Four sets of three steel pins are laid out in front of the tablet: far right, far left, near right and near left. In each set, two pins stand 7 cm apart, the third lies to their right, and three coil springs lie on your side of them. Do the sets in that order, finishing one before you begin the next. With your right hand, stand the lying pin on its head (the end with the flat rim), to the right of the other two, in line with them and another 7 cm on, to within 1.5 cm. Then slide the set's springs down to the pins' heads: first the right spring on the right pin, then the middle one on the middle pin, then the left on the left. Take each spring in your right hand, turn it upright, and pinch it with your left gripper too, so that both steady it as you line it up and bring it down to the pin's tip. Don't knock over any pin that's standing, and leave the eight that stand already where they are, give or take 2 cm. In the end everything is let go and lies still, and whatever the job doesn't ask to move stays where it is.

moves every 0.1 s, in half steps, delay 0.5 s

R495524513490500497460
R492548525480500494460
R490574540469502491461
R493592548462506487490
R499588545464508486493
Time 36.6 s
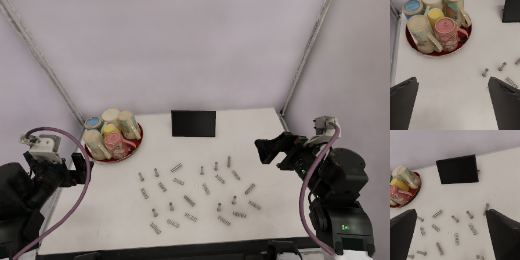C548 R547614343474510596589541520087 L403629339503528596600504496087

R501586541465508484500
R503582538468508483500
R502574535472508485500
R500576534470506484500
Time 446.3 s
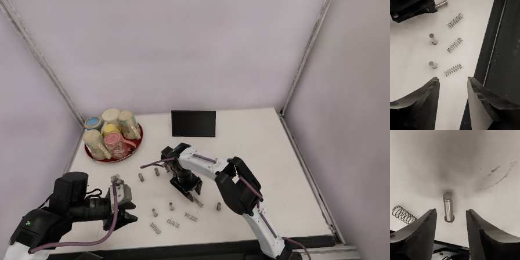C548 R490710344507600494572500570038 L447661312579555527532499405036

R498530499
R498524499
R500510500
R499500502502500501492
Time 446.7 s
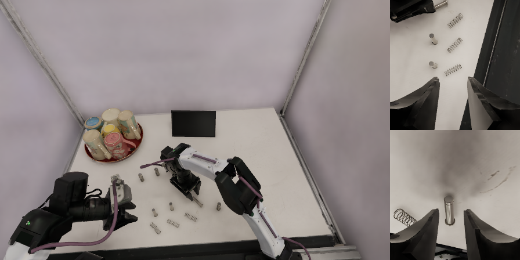C548 R489711345505600495571500570033 L447661312579555527532499405036

R499498502502500501492
R498498499500500500490
R498498499499500502495
R498498499499500502476
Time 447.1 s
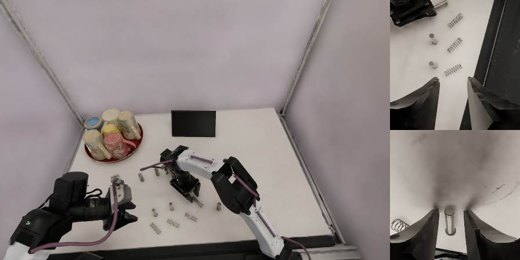C548 R489715345507600494571499570032 L447661312579555527532499405036

R498498499499500502479
R498498499499500502487
R498498499499500502491
R498498499499500502491
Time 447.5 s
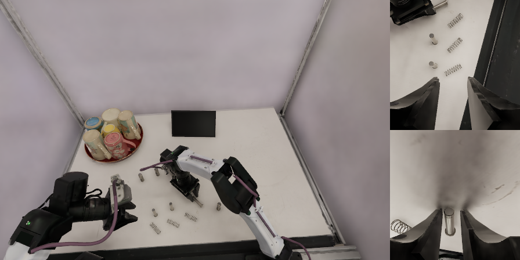C548 R489715345508600494571499570023 L447661312579555527532499405036

R498498499499500502491
R500478500
R500456500
R492440503512498502491
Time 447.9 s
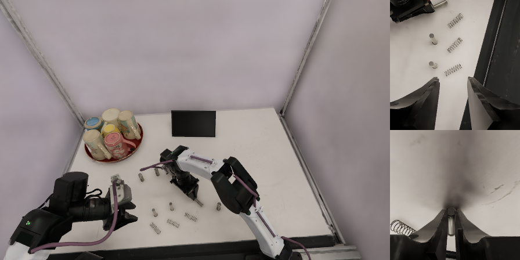C548 R489715345508600494571498570010 L447661312579555527532499405036

R482426504524494506491
R475428514538490509491
R466430525553490512491
R465440538560492515491
R463452550564496515491
R460458556567498519491
R456454558569500523491
R453444556571502528491
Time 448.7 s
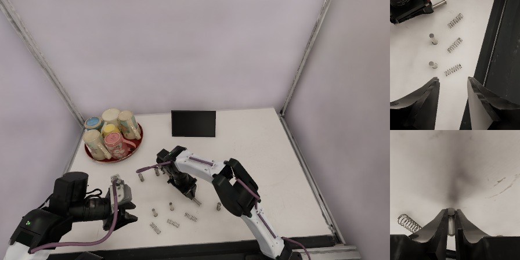C548 R486710344506600501568495573010 L447661312579555527532499405036

R448432556572504531491
R449422555574508536491
R451416551573510538491
R457410543571514541491
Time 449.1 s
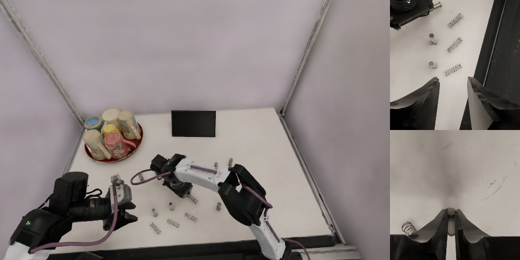C548 R482708347501597525564481575010 L447661312579555527532499405036

R461402541570516543491
R466396534570518548491
R472392528568520551491
R483390520566524555491
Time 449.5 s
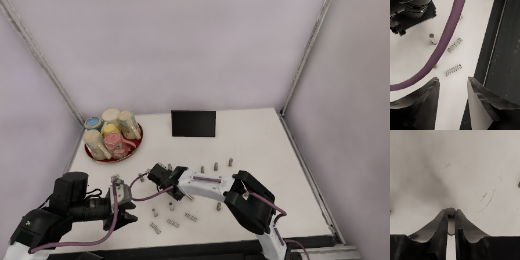C548 R478707349493589546563469571010 L447661312579555527532499405036

R487386516563526557491
R498384508560530563491
R507384504556530565491
R520392497553534568491
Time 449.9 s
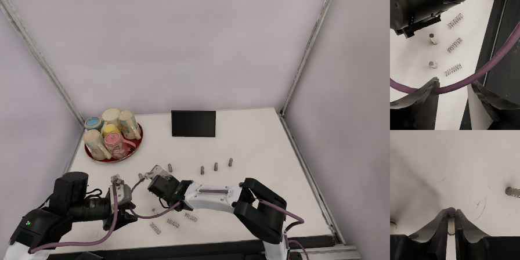C548 R475702350482571569568459560010 L447661312579555527532499405036

R529398492550534569491
R538414488544536572491
R547428484540538575491
R544454485533536571491
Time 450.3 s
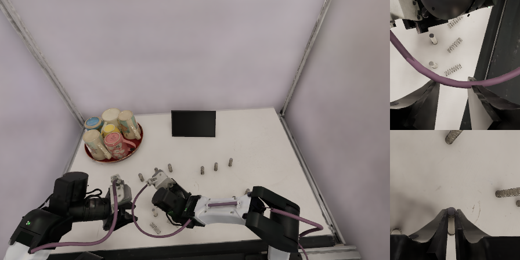C548 R474696348475549584578459547010 L447661312579555527532499405036

R535472489528534567491
R524484492522530561491
R514488498514524546491
R509490500510518537491
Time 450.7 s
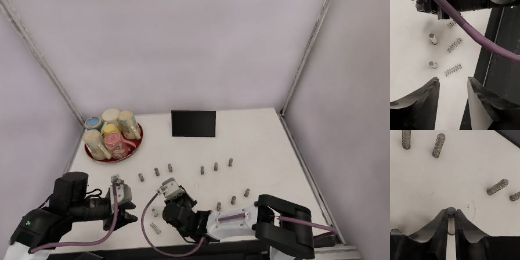C548 R479691344475527593589468533010 L447661312579555527532499405036

R503488504508514531491
R501498503506512523491
R504510502505510516491
R502506501503510515491
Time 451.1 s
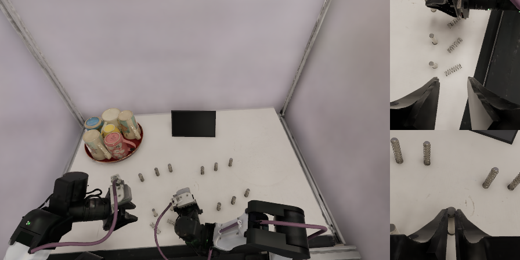C548 R484692341480512597596484521010 L447661312579555527532499405036

R502504501503508515491
R502504501503508515491
R502504501503508515491
R503502499502508513491
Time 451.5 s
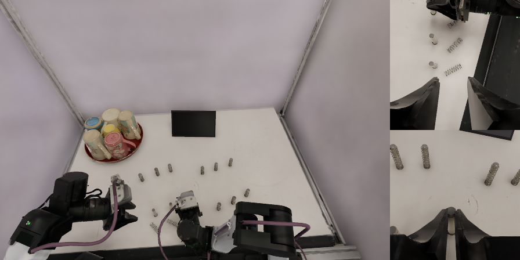C548 R484693341483507598598492518010 L447661312579555527532499405036

R504496500503508511491
R504490500503508511491
R505490503502508510491
R505492503503508508491
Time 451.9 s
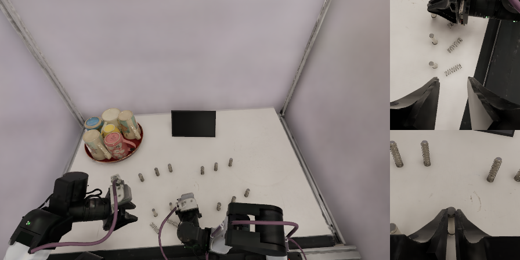C548 R483696341483506598598494517010 L447661312579555527532499405036

R505492503501506507491
R504492502501506507491
R502494501502504505491
R500494500
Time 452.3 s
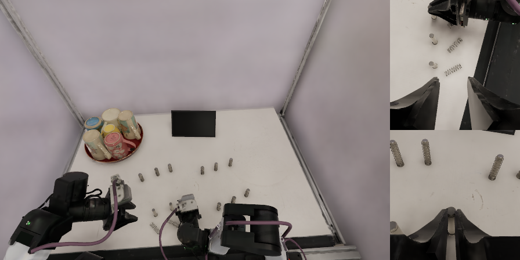C548 R483697340484506599599496516010 L447661312579555527532499405036

R497496501
hold
hold
hold
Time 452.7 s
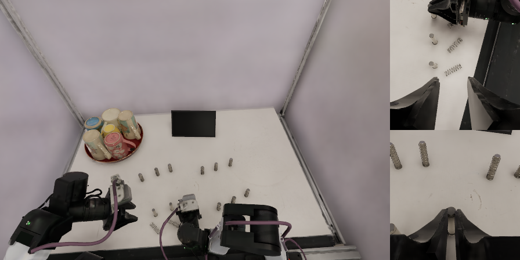C548 R484697340486505599599497514010 L447661312579555527532499405036

hold
hold
hold
R496510498
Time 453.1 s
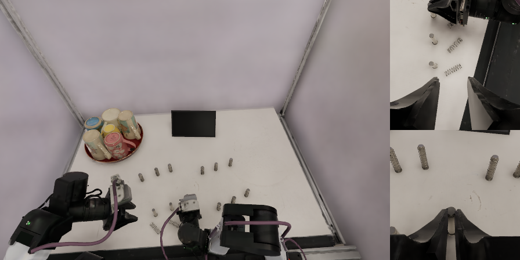C548 R484696341487504599599500513010 L447661312579555527532499405036

R496520495
R496526495
R496524495
R496512498
R498508499
R498508499
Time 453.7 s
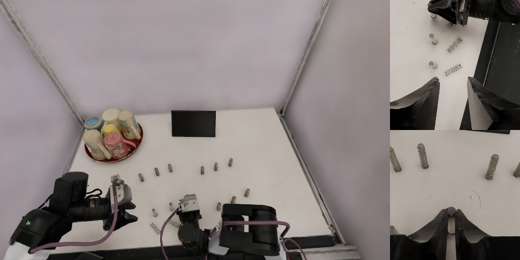C548 R484697340487504599599499513010 L447661312579555527532499405036

R498508499
R498508499
R498508499
R499506497
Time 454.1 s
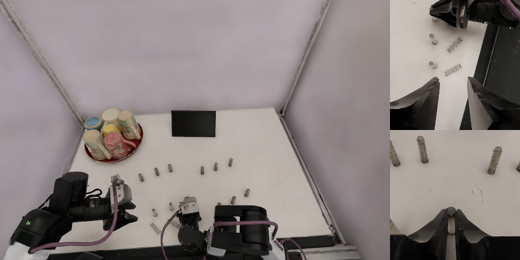C548 R484700340487504599599500513010 L447661312579555527532499405036

R501506498
R501504498498498495527
R501502498498498495527
R501498498498498495524
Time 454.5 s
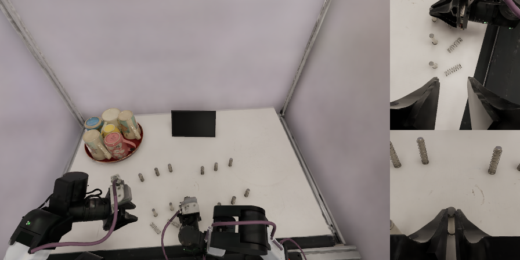C548 R484700340487503599599501513010 L447661312579555527532499405036

R498492499
R498476499
R497458501
R496440500
R496426500501498507500
R496442500499498506500
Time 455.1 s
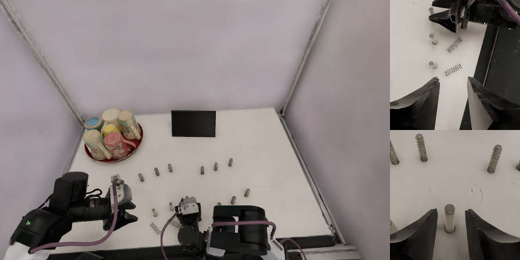C548 R484701340487504599599498513036 L447661312579555527532499405036

R496464500
R496482500
R496490500
R496486500
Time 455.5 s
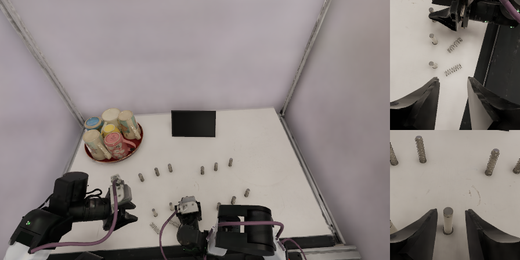C548 R484698340488505599599497513036 L447661312579555527532499405036

R493484501501498507500
R493482501500498509500
R496482500501498507500
R497488501501500507500
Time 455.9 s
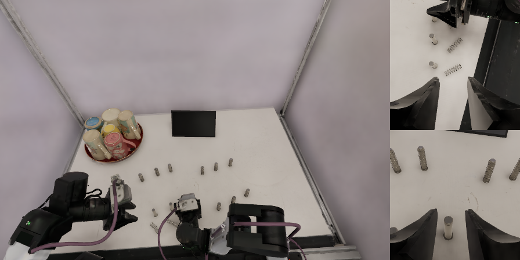C548 R484694340488505599599496512036 L447661312579555527532499405036

R500494500
hold
hold
R499492488496488495500
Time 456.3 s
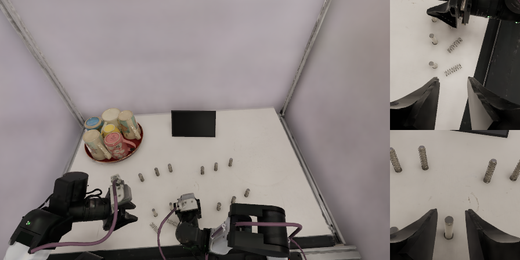C548 R484693340487505599599497513036 L447661312579555527532499405036

R500480478489476492500
R500482466484462487500
R504496457478454482500
R506530454476448472500
R505556451474446464500
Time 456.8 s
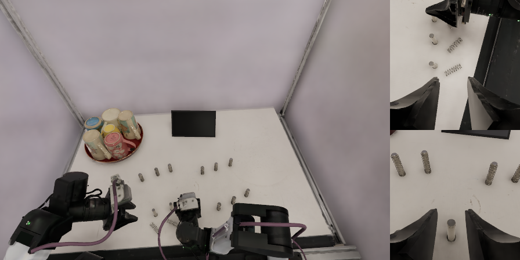C548 R483692340486505599599499514036 L447661312579555527532499405036

R508564450475444462500
R506562449474444464500
R510562455475444466500
R511564458475444466500
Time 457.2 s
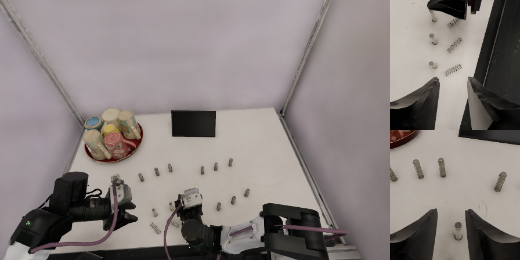C548 R482683336471509595596503529036 L447661312579555527532499405036

R510570460475444466500
R510572460475442466500
R509576466476442467500
R509576471479444471500
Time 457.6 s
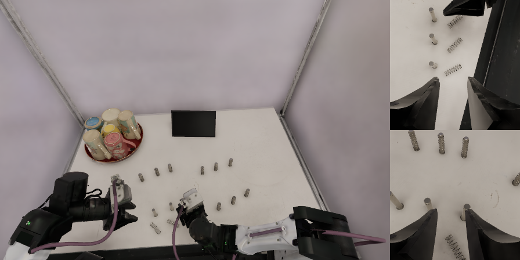C548 R481685329449522583585499553036 L447661312579555527532499405036

R507564474485454477500
R506556480489464483500
R505552487492474485500
R507552495494480486500
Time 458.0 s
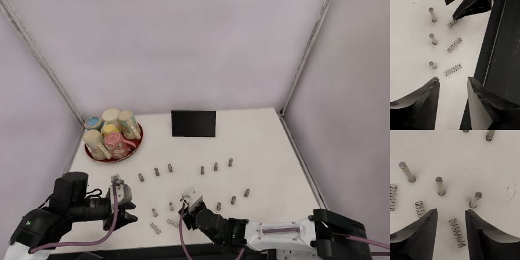C548 R481689326436535568572499569036 L447661312579555527532499405036

R508548502498486487500
R507542504498486490500
R505538507499488493500
R504532509501490494500
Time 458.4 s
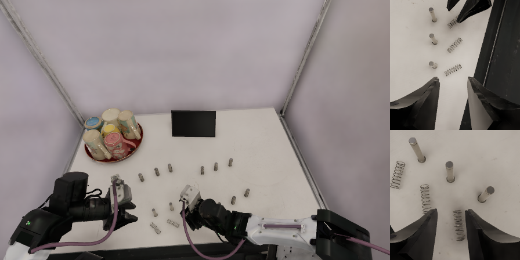C548 R481695324427545551558501582036 L447661312579555527532499405036

R503522506502492496500
R501514503504494497500
R501510503504494500500
R502510505504496500500
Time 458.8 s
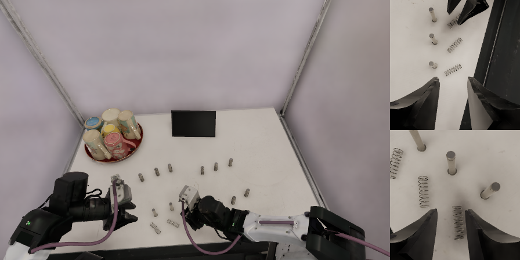C548 R482700324426551544552502585036 L447661312579555527532499405036

R502510505504496500500
R503512504
R502510501
R502506501
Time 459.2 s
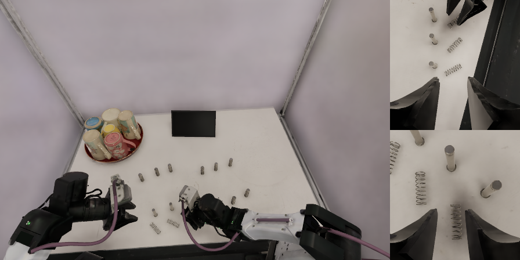C548 R482702325426553541550503586036 L447661312579555527532499405036

hold
hold
hold
hold
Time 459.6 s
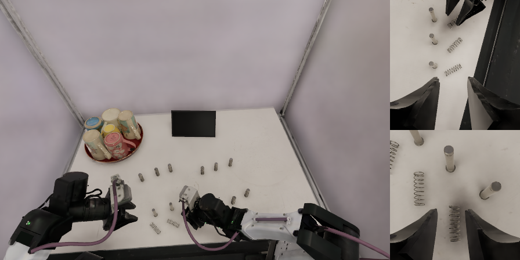C548 R482703325425552541549501587036 L447661312579555527532499405036

hold
R503514499
R504526502
R504536502
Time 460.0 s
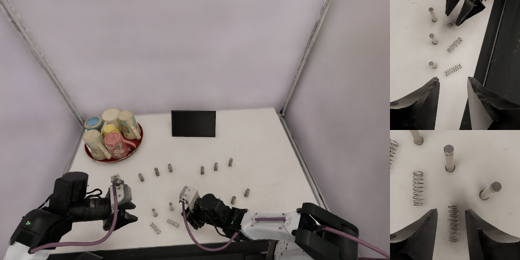C548 R482703325425552541548501588036 L447661312579555527532499405036

R500538504
R495524504
R493512505503498506500
R490502506503498506500
R494502503504498505500
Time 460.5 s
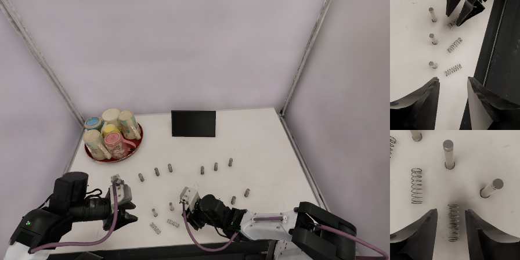C548 R483706325426553541549501587036 L447661312579555527532499405036

R496504503501498503494
R498506499502498501494
R501506498500500500491
R500508496498500499495
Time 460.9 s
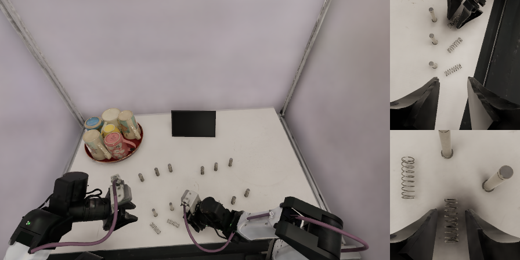C548 R484711326426554541549501587036 L447661312579555527532499405036

R502508496499500497491
R502508496499500497494
R502508496497500496476
R503508495497500496479
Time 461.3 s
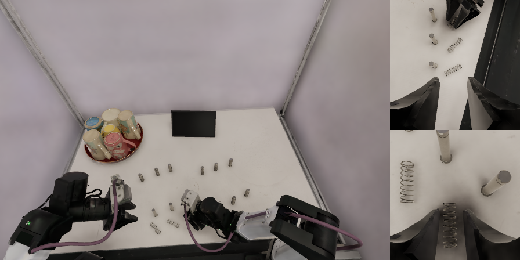C548 R483711326425552541548501588031 L447661312579555527532499405036

R503508495497500496487
R503508495497500496488
R503508495497500496487
R504478497493504496490
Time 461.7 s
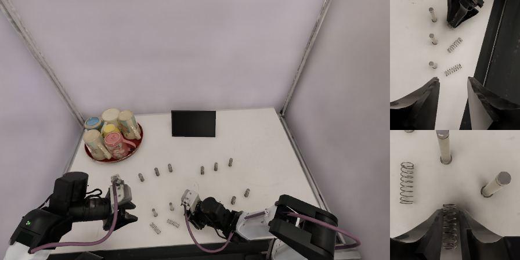C548 R483711327424551541548500588018 L447661312579555527532499405036

R504448500488508496490
R504444500488508496490
R499426506479516501490
R497424510470526500490
R501432512460534499490
R505436516457540500490
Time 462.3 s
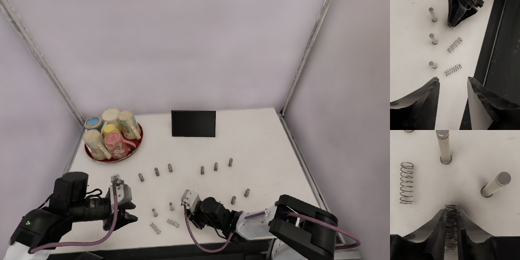C548 R483711326425552541548501588014 L447661312579555527532499405036

R511450517455544499490
R514460516454546497490
R512462515456546498490
R511466517456546498490
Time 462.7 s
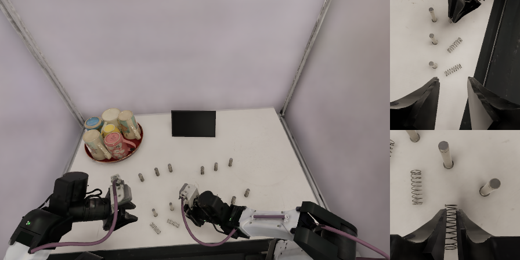C548 R483704326427556540551506586014 L447661312579555527532499405036

R513476518454548497490
R513480518453548496490
R510480516454546497490
R507478513454544498490
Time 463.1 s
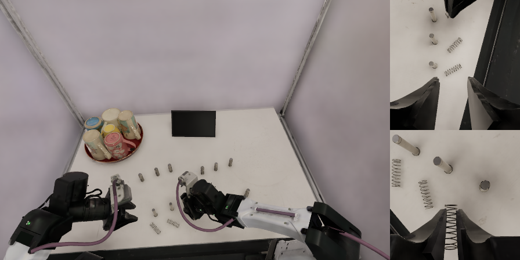C548 R482696328435566539566523571014 L447661312579555527532499405036

R506478510454544501490
R504478509454544501490
R505478507454544501490
R503478508453542500490
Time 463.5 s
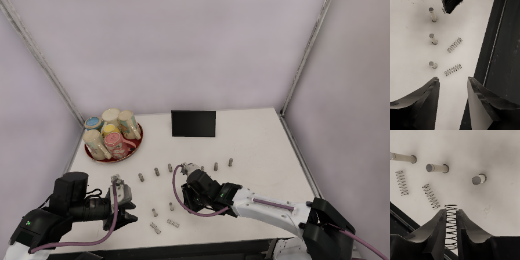C548 R483693330445575536580534550014 L447661312579555527532499405036

R503480506453542500490
R503480506453542500490
R503482504453542500490
R504482502453542500490
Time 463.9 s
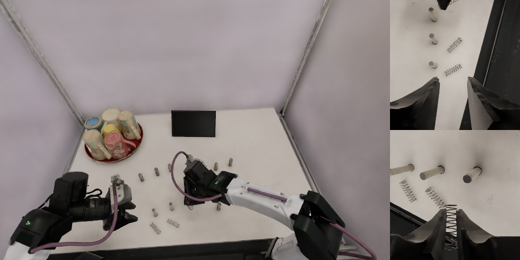C548 R484692332454583531588540525014 L447661312579555527532499405036

R503482504453542500490
R503484504453542500490
R503484504453542500490
R504484502453542500490
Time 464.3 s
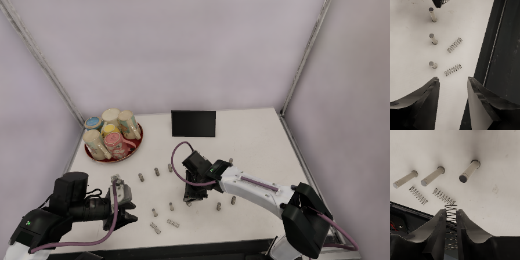C548 R484691334459588523591541503014 L447661312579555527532499405036

R504486502453542500490
R502484501453542500490
R501486503453544500490 L520506517500496500500
R501486503450544501490 L542512536500492500500
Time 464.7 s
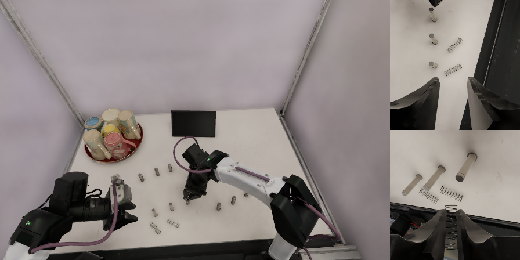C548 R484691336464593510589537474014 L447661312579555527532499405036

R501488503453540500490 L564518556500486500500
R500488500456538502490 L569524574500476500500
R499486497463532501490 L560520581503472499500
R499486497463530501490 L559514585506470497500
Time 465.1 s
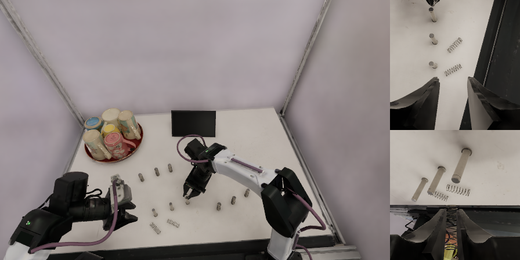C548 R484692338466594497582529451014 L447661312579555526532499405036

R497488501463530501490 L561510586509470496500
R498490504466530500490 L559506578510472494500
R500494500469526500490 L561510577510474494500
R500496500472524501490 L563514578510472494500
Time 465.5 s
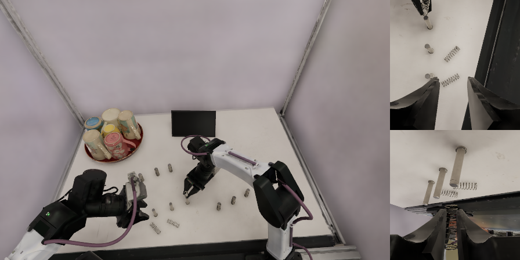C548 R485693339465593486572517432014 L456665315578558524531497405036

R498494499477520501490 L559512573510476494500
R500492500481516501490 L557514568510478494500
R502490496486512502490 L550508564511478492500
R503486495488508501490 L546500558511480492500
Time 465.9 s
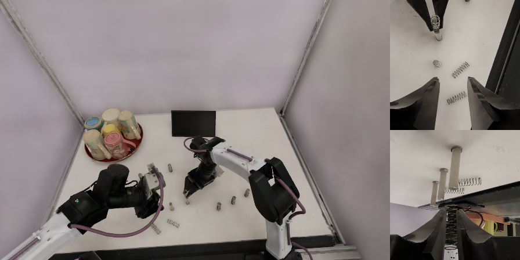C548 R484694340463590478563507422014 L465669324575559530540496408036

R503486495490506502490 L540496553511484492500
R503488495490506502490 L531490545511486492500
R503488495491506500490 L526484541512488490500
R502490496491504500490 L526480536512490490500
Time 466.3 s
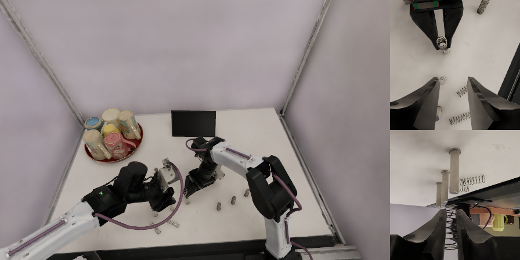C548 R484696340461589474557501418014 L474675331571560536547497412036

R502490496494502499490 L526482532512492490500
R501492498 L523486530511492492500
R499494502 L521486529511492492500
L521488529510492494500
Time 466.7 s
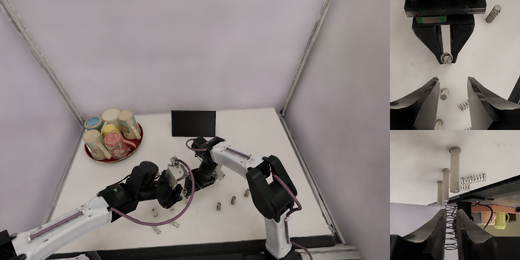C548 R484695340460588474556500417014 L478679336569561539551497414036

L518488525508494493500
L516488522508494493500
L512480520508494493500
L510478519508494493500
